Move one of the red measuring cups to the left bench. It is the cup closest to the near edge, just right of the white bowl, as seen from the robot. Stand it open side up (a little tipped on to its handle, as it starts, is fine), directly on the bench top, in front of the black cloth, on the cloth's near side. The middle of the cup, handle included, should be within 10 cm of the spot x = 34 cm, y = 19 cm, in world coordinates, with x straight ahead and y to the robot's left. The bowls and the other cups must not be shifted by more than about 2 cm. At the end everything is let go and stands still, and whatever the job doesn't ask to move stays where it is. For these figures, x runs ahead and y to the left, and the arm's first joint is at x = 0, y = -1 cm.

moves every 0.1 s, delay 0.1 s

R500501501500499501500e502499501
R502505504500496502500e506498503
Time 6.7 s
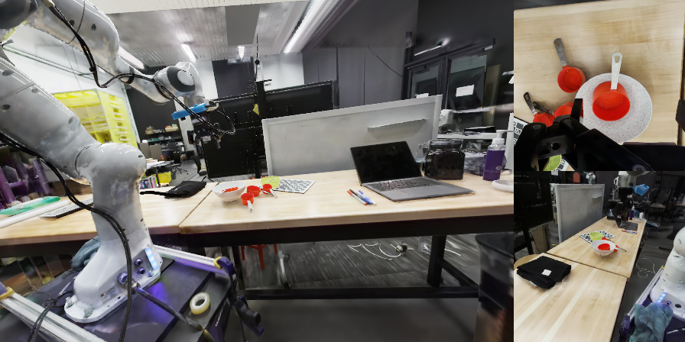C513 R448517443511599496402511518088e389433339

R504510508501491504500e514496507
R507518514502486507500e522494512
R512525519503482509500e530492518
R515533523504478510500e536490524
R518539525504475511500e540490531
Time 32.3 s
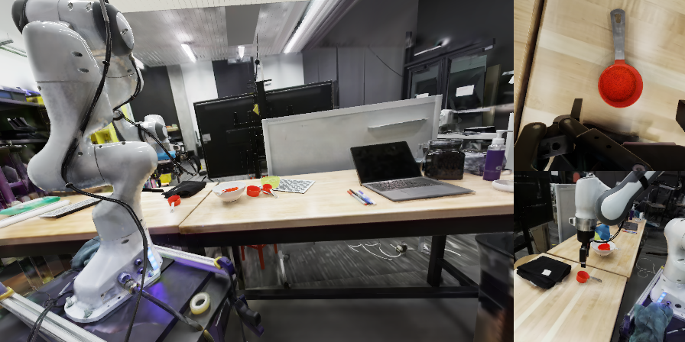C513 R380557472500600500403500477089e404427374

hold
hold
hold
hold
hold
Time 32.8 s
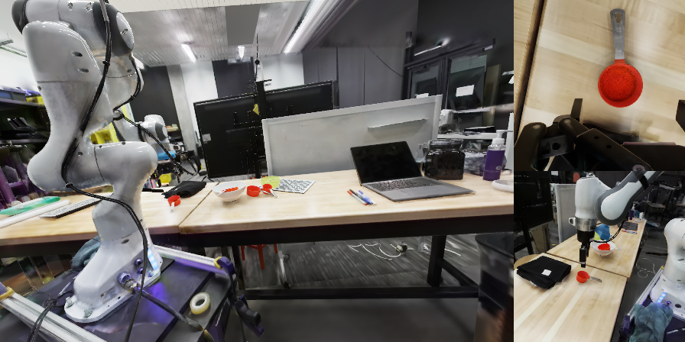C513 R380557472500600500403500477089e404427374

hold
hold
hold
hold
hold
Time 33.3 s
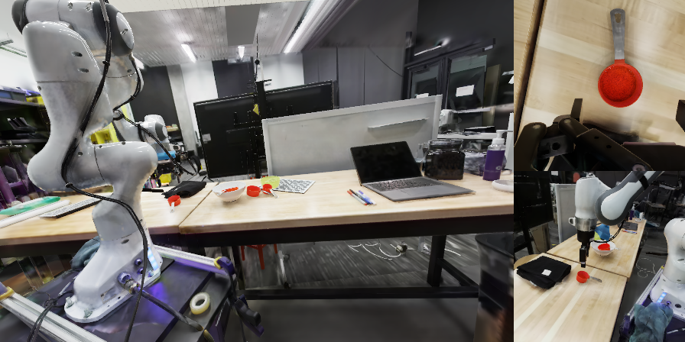C513 R380557472500600500403500477089e404427374

hold
hold
hold
hold
hold
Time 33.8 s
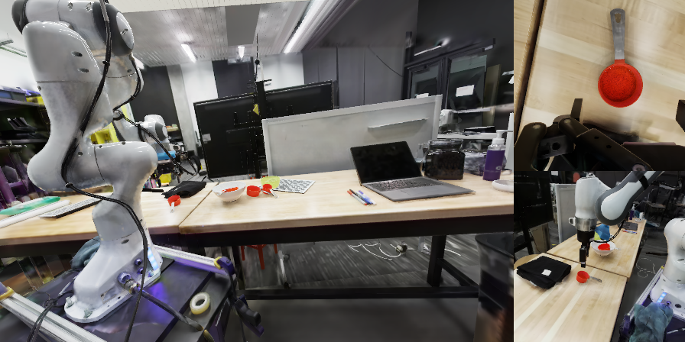C513 R380557472500600500403500477089e404427374

done
